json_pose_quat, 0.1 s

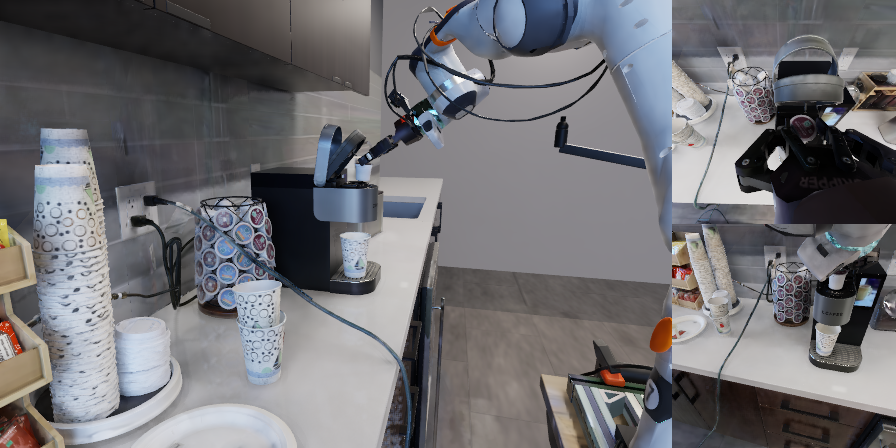R 546 -569 363, 83 4 -56, 5 -100 0, 50. Camera 275 543 438, 29 -93 -21, -95 -30 0
{"arm": {"position": [0.546, -0.569, 0.363], "rotation": [0.010, -0.883, -0.022, -0.469], "gripper": 0.050}}

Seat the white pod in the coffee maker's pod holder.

{"arm": {"position": [0.559, -0.574, 0.364], "rotation": [0.012, -0.884, -0.022, -0.466], "gripper": 0.030}}
